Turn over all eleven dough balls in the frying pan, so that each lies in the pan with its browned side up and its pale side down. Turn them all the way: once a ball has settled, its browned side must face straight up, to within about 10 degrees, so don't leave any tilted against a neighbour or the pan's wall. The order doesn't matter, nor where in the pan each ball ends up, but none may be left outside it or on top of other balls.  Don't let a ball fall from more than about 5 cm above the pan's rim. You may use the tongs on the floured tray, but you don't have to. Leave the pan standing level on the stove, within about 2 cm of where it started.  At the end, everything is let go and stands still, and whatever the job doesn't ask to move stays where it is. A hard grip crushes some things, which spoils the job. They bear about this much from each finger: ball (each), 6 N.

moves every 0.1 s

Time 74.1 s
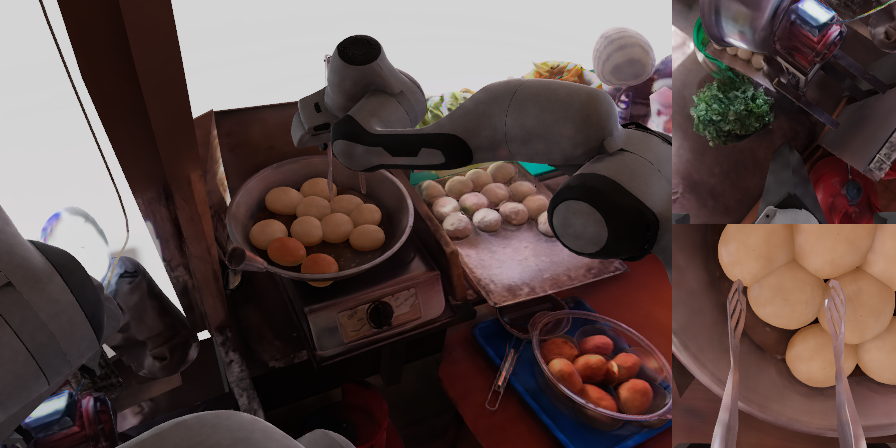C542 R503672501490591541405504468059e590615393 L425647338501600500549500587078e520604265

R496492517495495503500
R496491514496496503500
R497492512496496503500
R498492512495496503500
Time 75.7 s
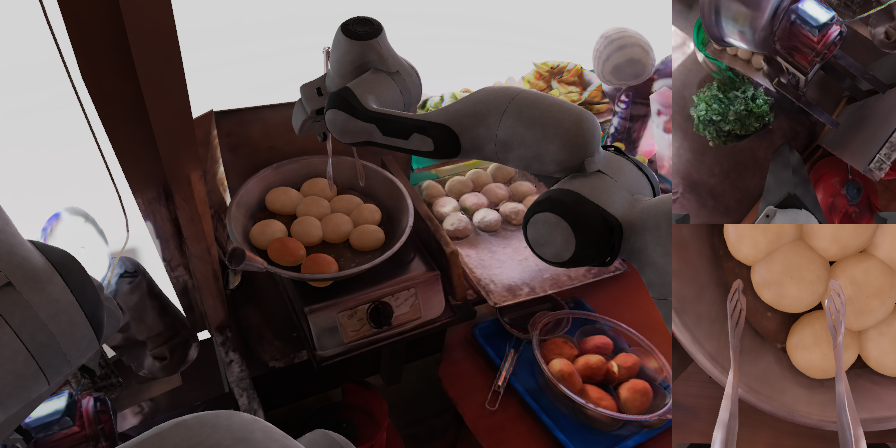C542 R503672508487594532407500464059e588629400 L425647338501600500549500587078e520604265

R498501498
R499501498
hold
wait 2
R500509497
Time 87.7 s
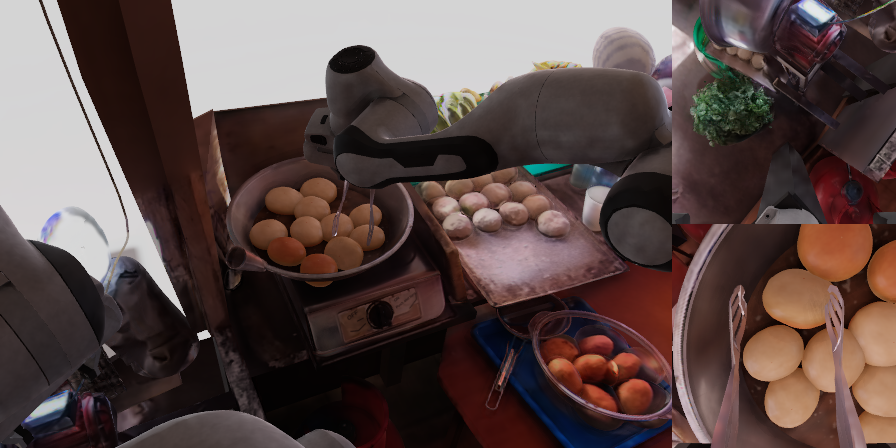C542 R514671469508597521405500532059e594599376 L425647338501600500549500587078e520604265

R495515527481499507500
R493518527481500506500
R491518525483500506500
R491517523485500505500
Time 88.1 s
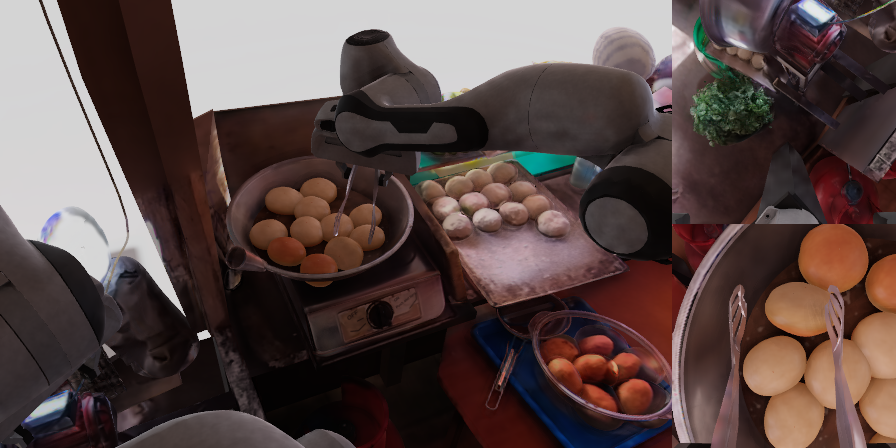C542 R515674473502600502405501531059e594604383 L425647338501600500549500587078e520604265

R490523516491500504500
R489529509495500502500
R489534503
R489536500
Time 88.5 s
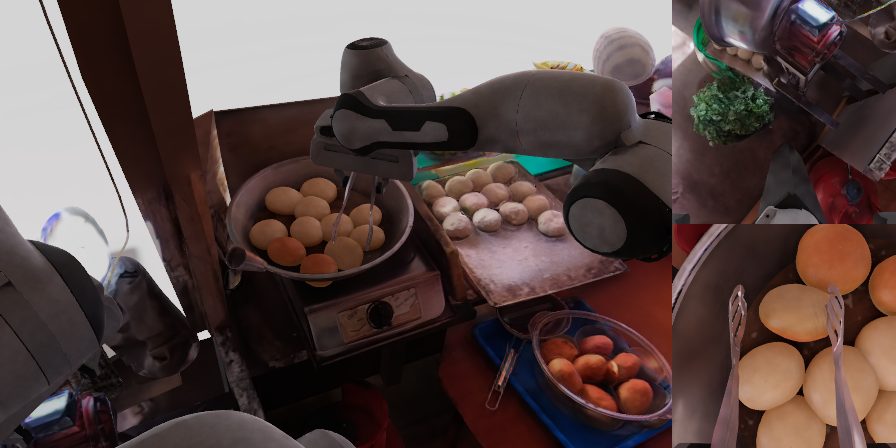C542 R514681474501600495405502531059e592608387 L425647338501600500549500587078e520604265

R490533501
R493530502
R495522503
R496516504
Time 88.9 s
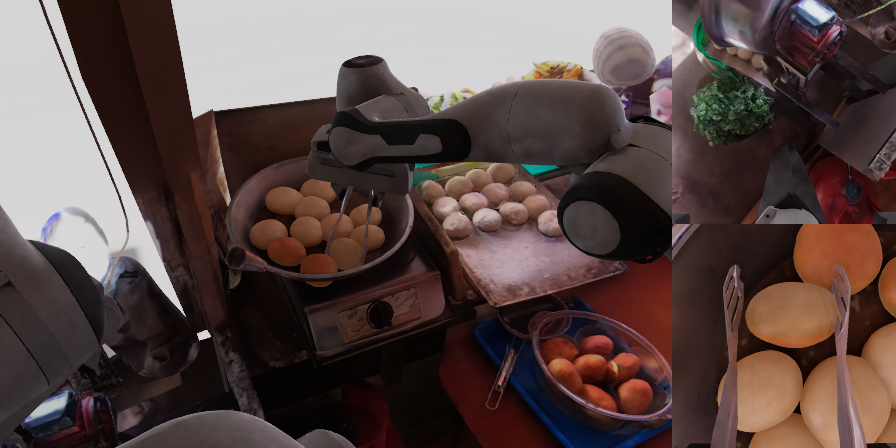C542 R513687473500600494405502530059e591610388 L425647338501600500549500587078e520604265

R496511504
R496508505
R496507505
R496507505
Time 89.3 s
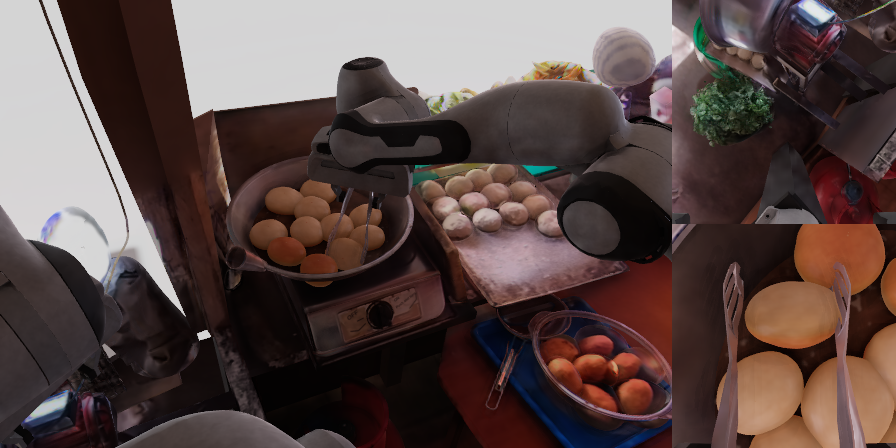C542 R513688473500600494405502530059e591610388 L425647338501600500549500587078e520604265

R496507505501501502495
R497507505501501501495
R498506504500501501495
R499504503500501501495
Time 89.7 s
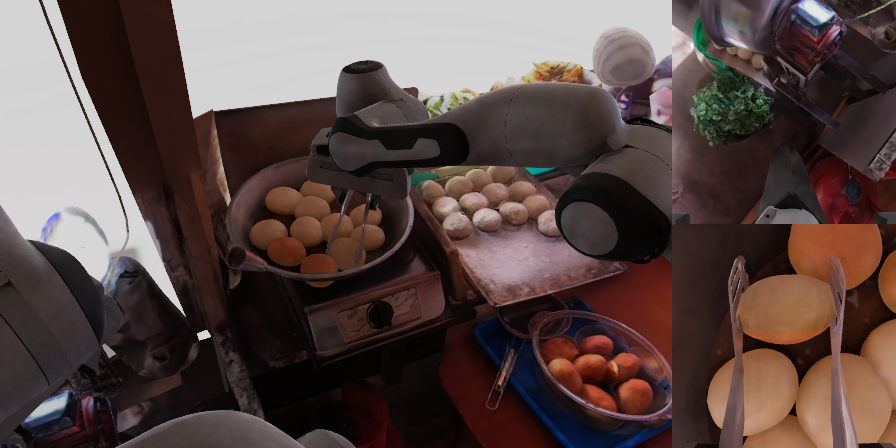C542 R512690473499600495405501530052e591611389 L425647338501600500549500587078e520604265

R499501502500501501495
R499499501500501500495
R499498501500501500495
R499498501500501500495
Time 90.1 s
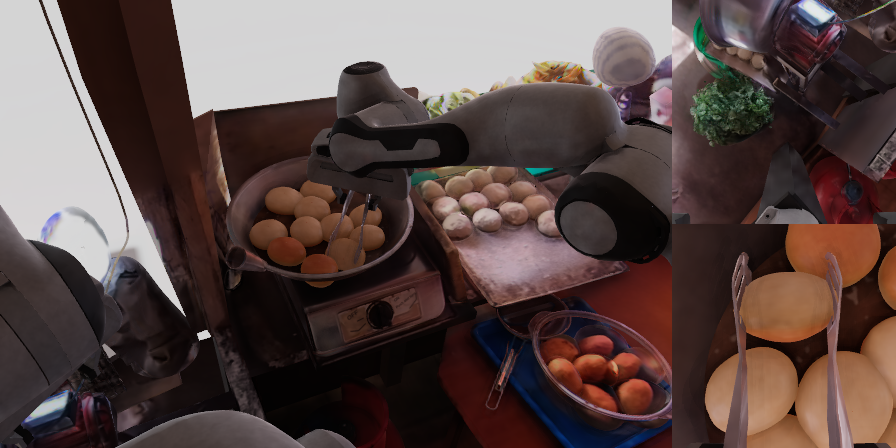C542 R512690474499600495405500531049e591611389 L425647338501600500549500587078e520604265

R498482497505500498509
R497465494511500496500
R496446489518500493500
R497432483524500491500
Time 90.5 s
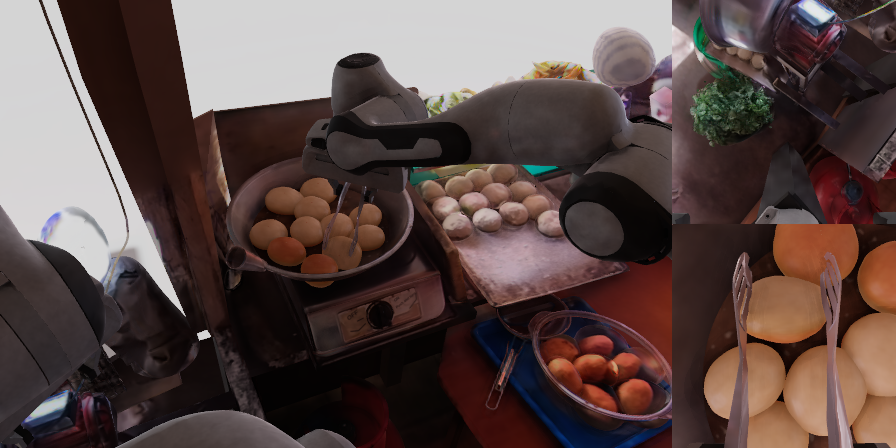C542 R509682474500600504405499532049e591608386 L425647338501600500549500587078e520604265

R500434477526501489500
R505442474527503488500
R509461473527505487500
R511478475526507487500
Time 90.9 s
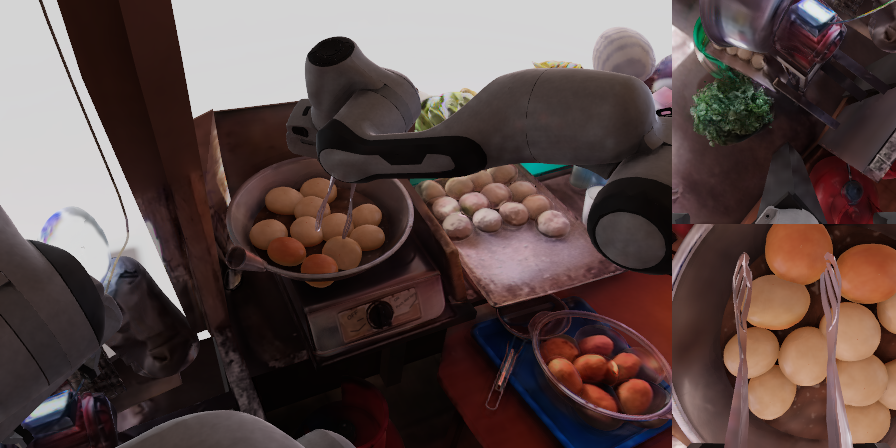C542 R506665467511595530407499536049e591600375 L425647338501600500549500587078e520604265

R510489477525507487500
R509494478525508487500
R507497479525507487500
R506499479525507486500
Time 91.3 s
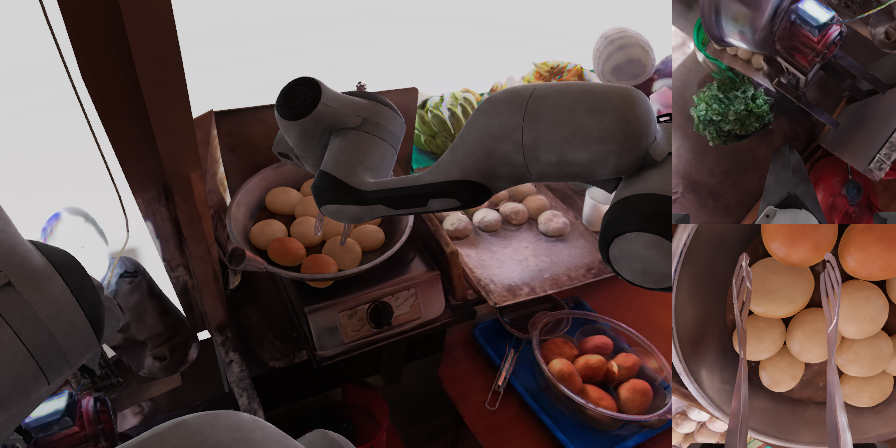C542 R505665461524583550410499544049e590598368 L425647338501600500549500587078e520604265

R505510479525505486500
R503521480525503485500
R504520487519502488500
R503526489520501487500
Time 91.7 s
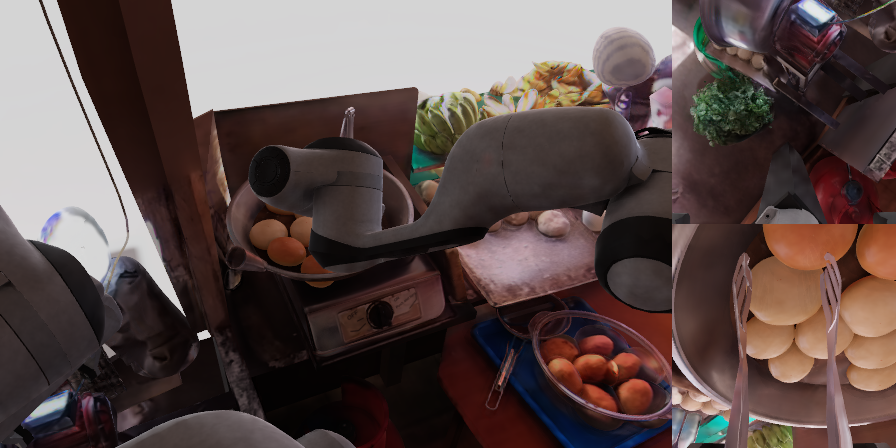C542 R503672454534569564412499547049e585600364 L425647338501600500549500587078e520604265

R501527491522500486500
R502518494518500488500
R501520491518500488500
R500522489518500488500
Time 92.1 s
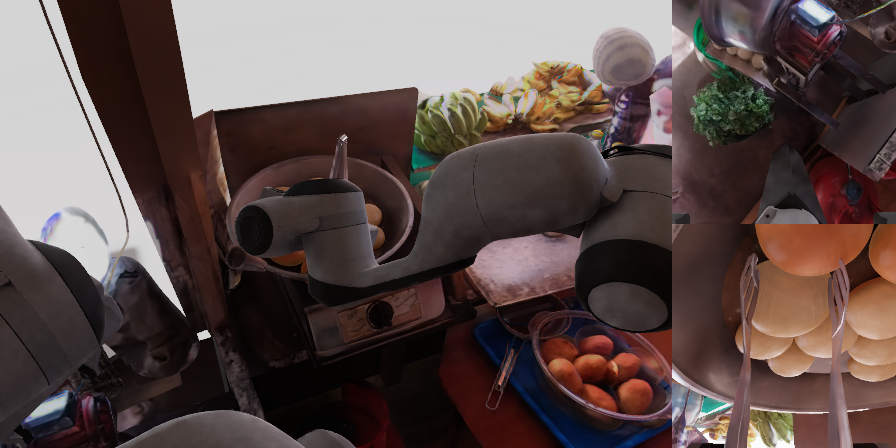C542 R502678451539554574412498548049e580603361 L425647338501600500549500587078e520604265

R501522490516500488500
R502520491514500489500
R504510496511500491514
R505500501508500493508
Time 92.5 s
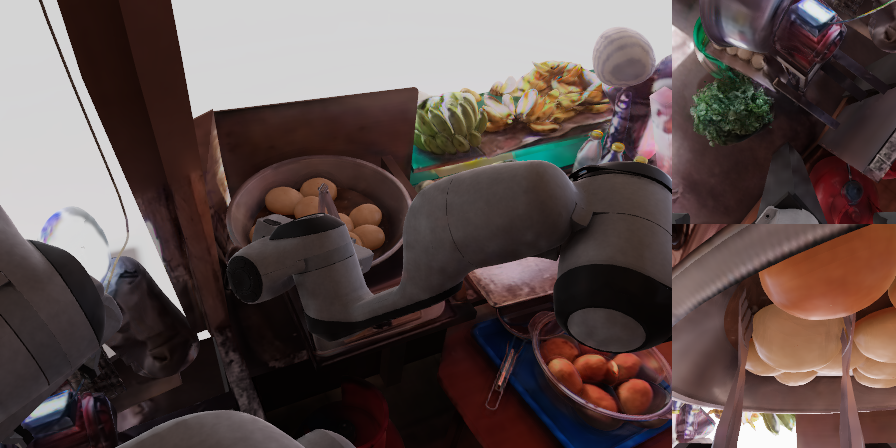C542 R501686447543544579412500548061e575607360 L425647338501600500549500587078e520604265

R505492504506499495500
R504489505506499496495
R504488505506499496500
R503489504505499496495
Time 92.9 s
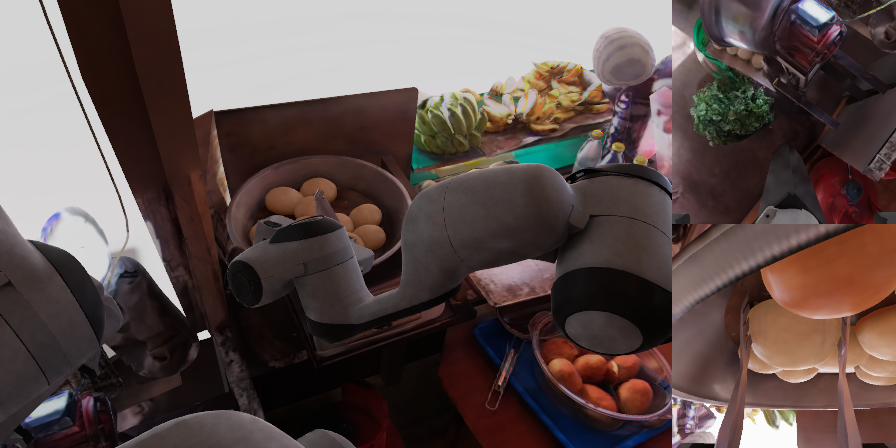C542 R502685448543542580412500548058e575608359 L425647338501600500549500587078e520604265

R503491502504499497500
R502494500503500498500
R501497499
hold
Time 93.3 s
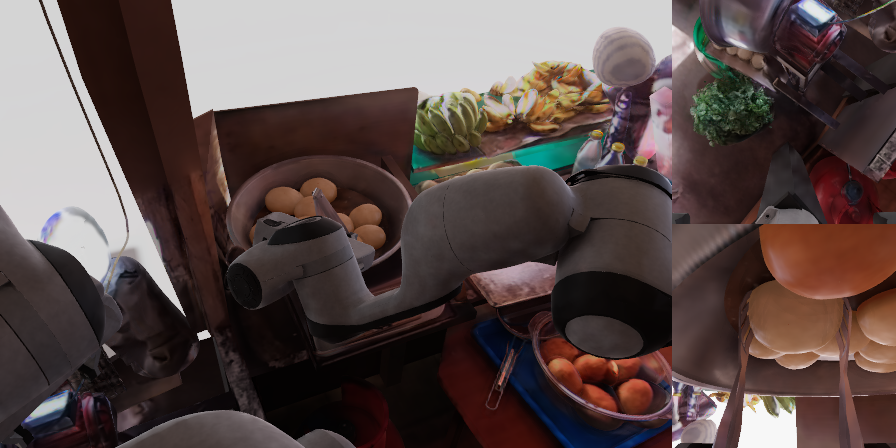C542 R502683448544538581412500548058e574608358 L425647338501600500549500587078e520604265

hold
hold
R503486505495500503500
R505470508490500506500
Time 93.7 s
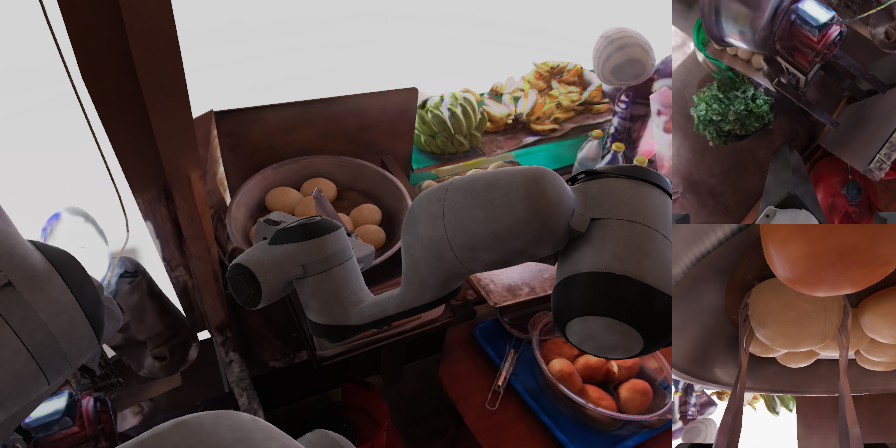C542 R502682449544538581412500548058e575607358 L425647338501600500549500587078e520604265

R508455514482500509500
R510444517475499513500
R512447521472499515500
R512455521471499516500
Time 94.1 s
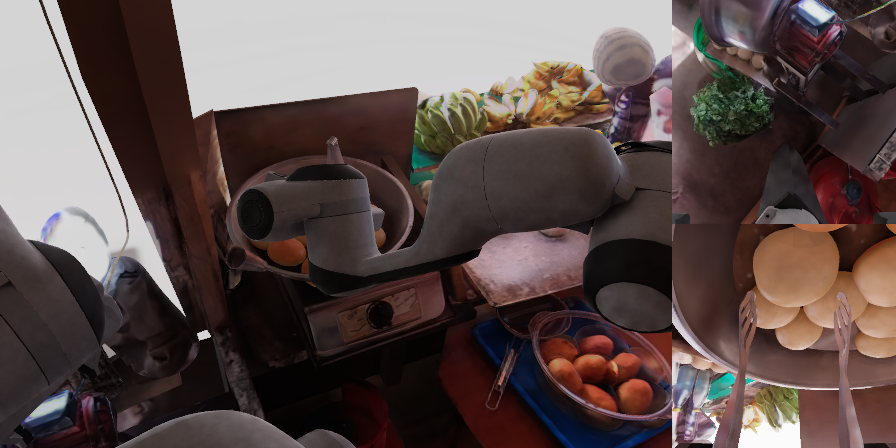C542 R506668455541556572413501549058e583601361 L425647338501600500549500587078e520604265

R511474520472498516500
R508491520472498516500
R506502520473498516500
R504505521473498516500
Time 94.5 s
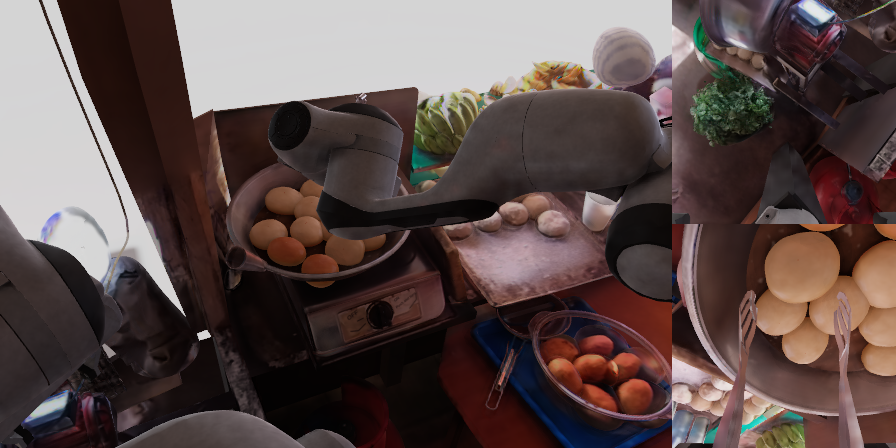C542 R511664461532578554413502549058e590597366 L425647338501600500549500587078e520604265

R503505521474498516500
R502503522474497517500
R501504523475497517500
R499506524475498518500
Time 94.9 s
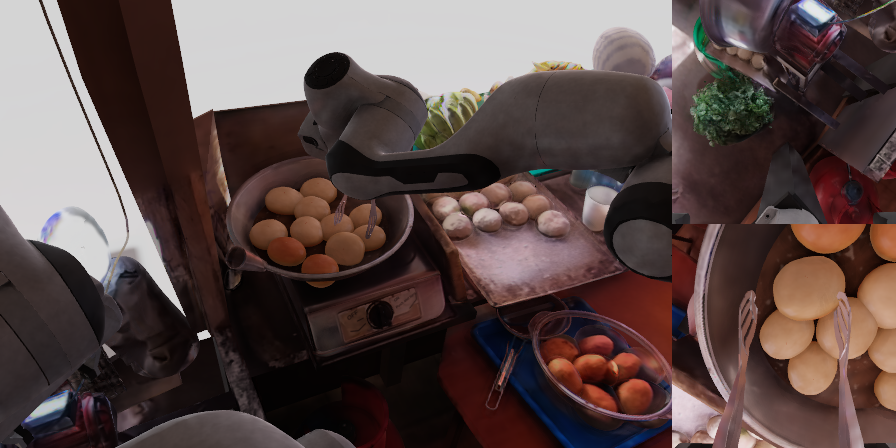C542 R516666466521592532413503549058e593597372 L425647338501600500549500587078e520604265

R498511525475498518500
R498515525475498517500
R497517522477498515500
R494516519480498514500
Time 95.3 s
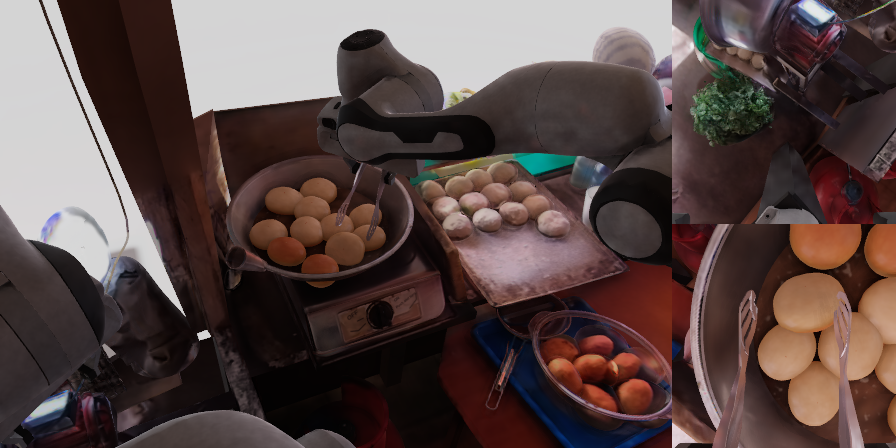C542 R519671472510599511413503549058e595600379 L425647338501600500549500587078e520604265

R492514516484498513500
R490509512487498511500
R490505509489498510500
R490502508491498509500
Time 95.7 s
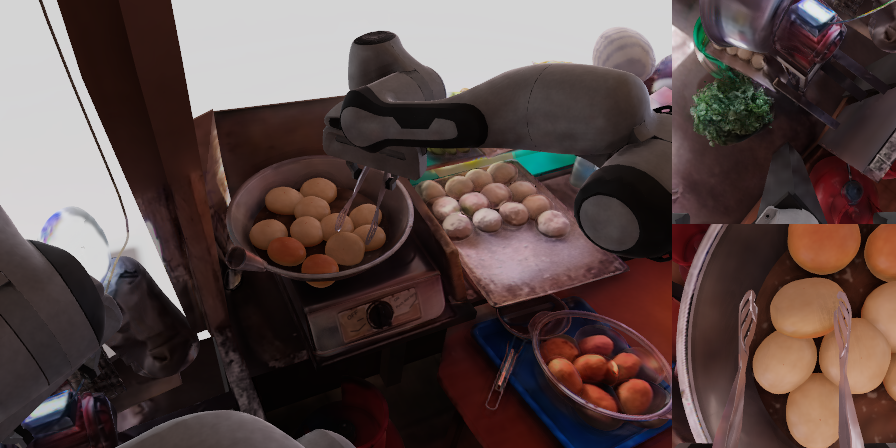C542 R520677475504600498413504548058e594605385 L425647338501600500549500587078e520604265

R491501507492499509500
R492501508492499509500
R492502508492499509500
R492501508493498509500
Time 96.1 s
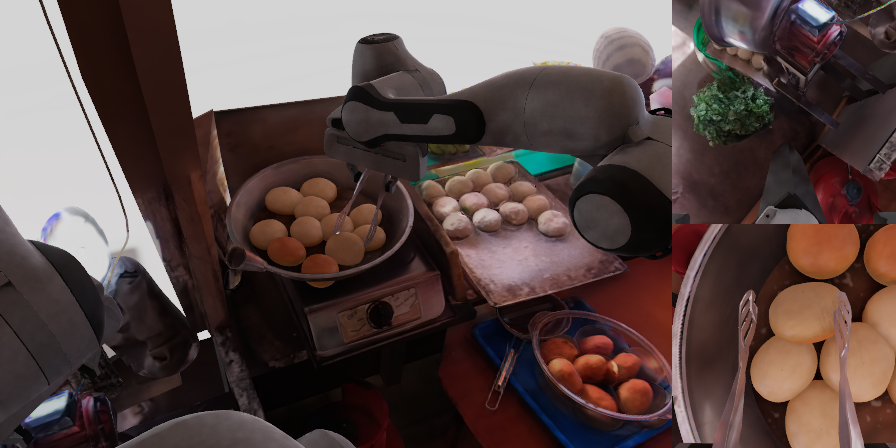C542 R520679475501600493413505549058e594607387 L425647338501600500549500587078e520604265

R492498508495498508500
R491496506496498508500
R491493505497499507500
R491492504497499507500
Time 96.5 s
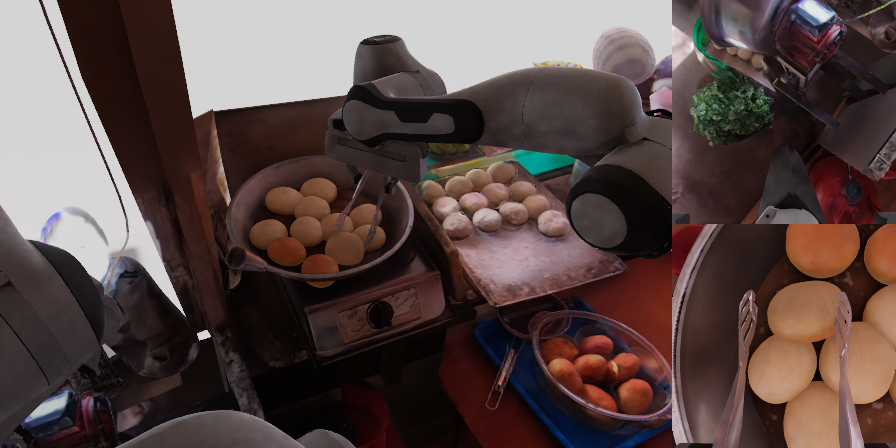C542 R520681476500600491413504548058e594608388 L425647338501600500549500587078e520604265

R491492504497499507500
R492493504497499507500
R494494505498499506500
R497497505499499503500
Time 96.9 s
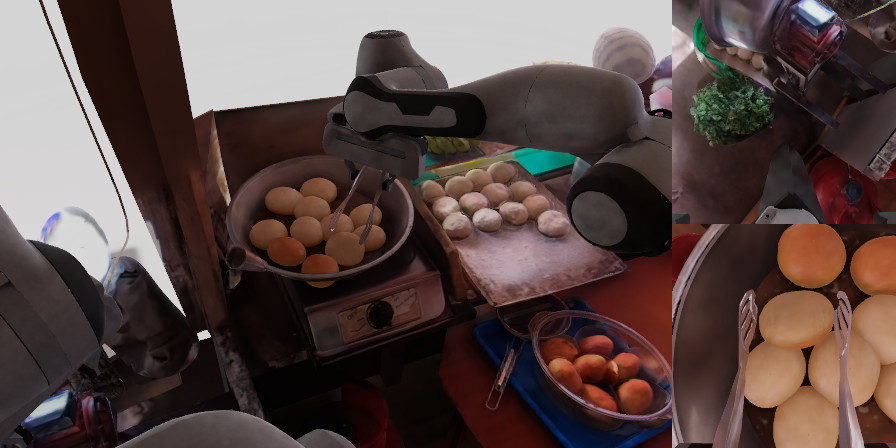C542 R518679477495599489412501548058e594608389 L425647338501600500549500587078e520604265

R498499503
R498501500
R498501499
R499501498
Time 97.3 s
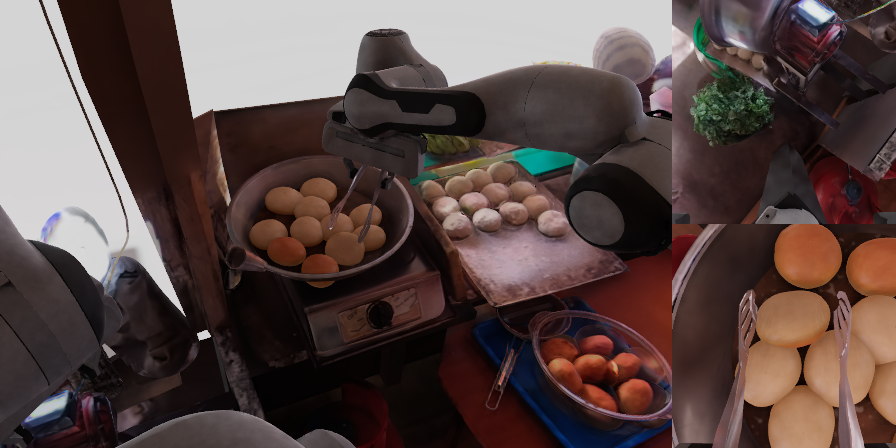C542 R518679477494599488412500547058e594609390 L425647338501600500549500587078e520604265

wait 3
R499495498504499498500
R497491496507498496500
R494488495512494494500
R493486495517491492500
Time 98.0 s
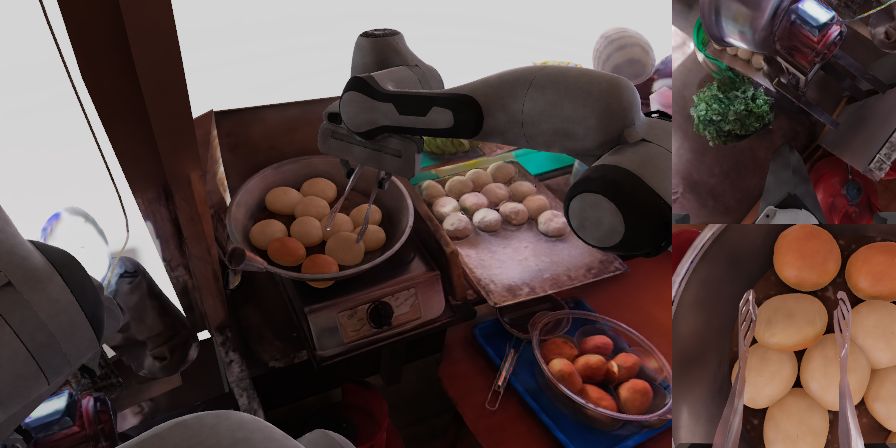C542 R515678477496600492410500544058e593609389 L425647338501600500549500587078e520604265

R493485493520489491500
R495486491521488491500
R500488490519491491500
R504490489517493493500
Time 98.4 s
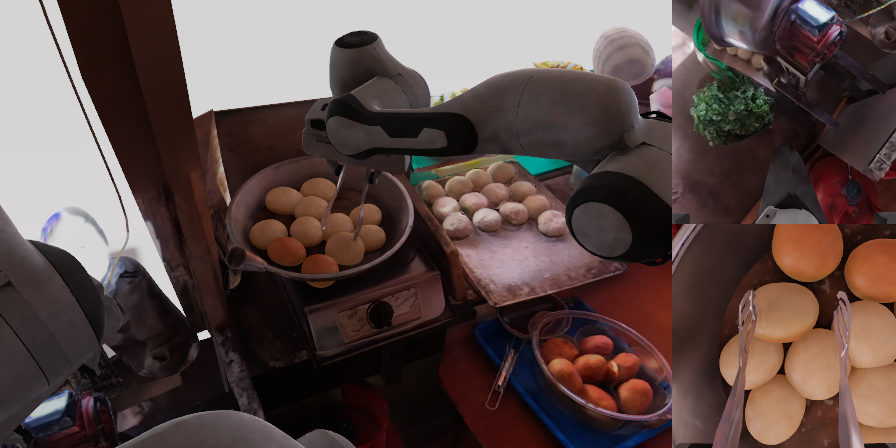C542 R511674475503600509406500533058e591606384 L425647338501600500549500587078e520604265

R507500490512497495500
R509510491508499496500
R510519493506501497500
R509522494505501498500
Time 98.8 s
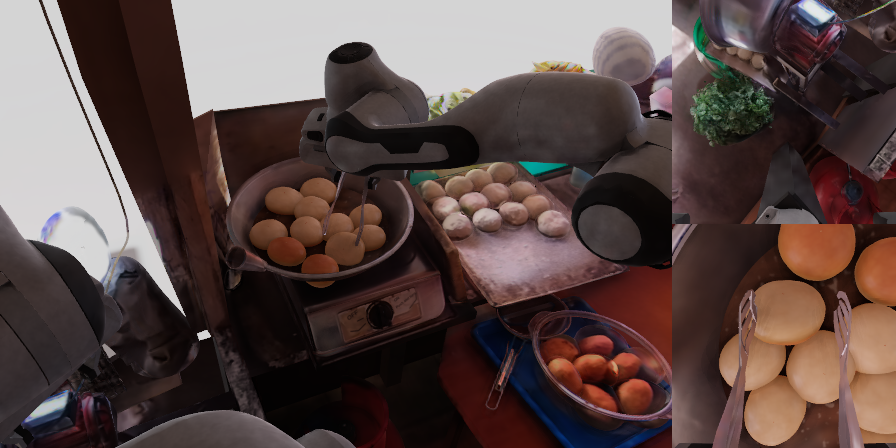C542 R511677473505599514405500530058e591605382 L425647338501600500549500587078e520604265

R508516495505501498500
R507513495505501498500
R505510496505501498500
R504510496505501498500
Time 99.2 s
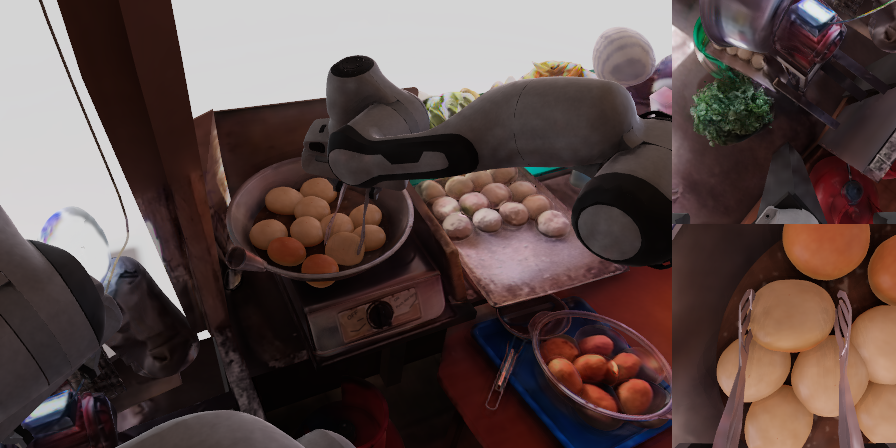C542 R511682472505599513405501530058e591605382 L425647338501600500549500587078e520604265

R504509496505501498500
R504510497505501498500
R504510498505501499500
R503510498505501499500
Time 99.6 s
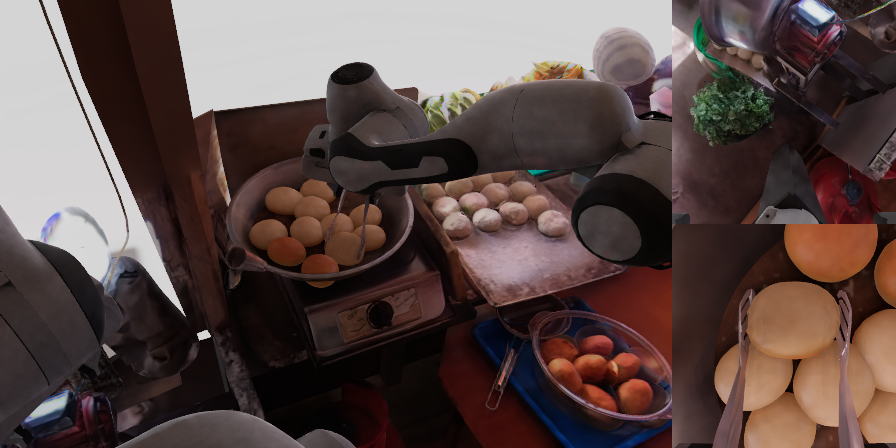C542 R511684472505599514405501530058e591605382 L425647338501600500549500587078e520604265

R503508498505501498500
R503506499505501498500
R503504499505501498500
R502503500505501499500
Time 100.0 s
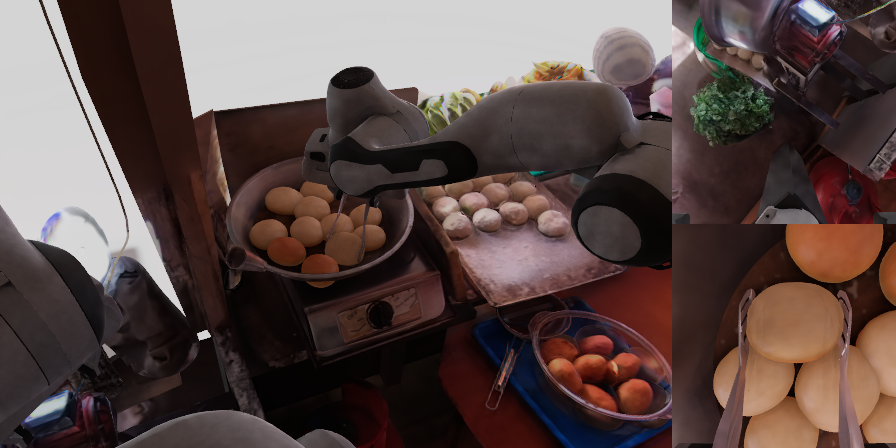C542 R511685471505599514405501530058e591605382 L425647338501600500549500587078e520604265

R503502500505501499500
R503502500505501499500
R503502499504501498495
R503500498502501499495
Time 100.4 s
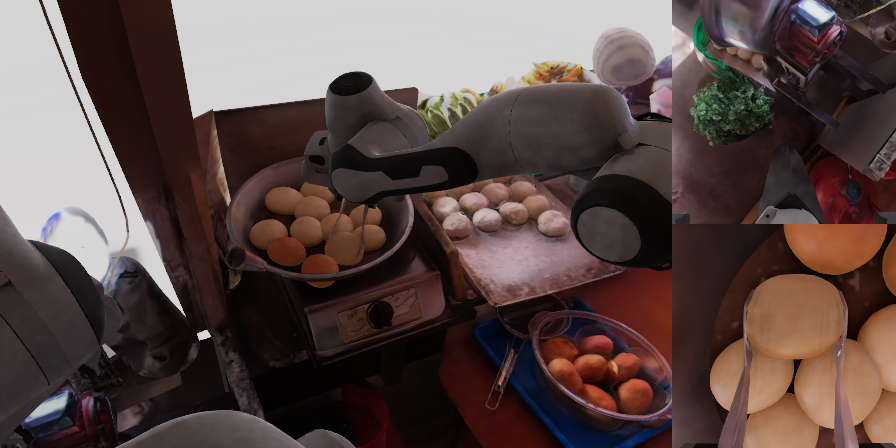C542 R512687472506598517405500531054e591605381 L425647338501600500549500587078e520604265

R502498498501500499495
R502497498501500500495
R503496499500500500495
R502497499500500500495
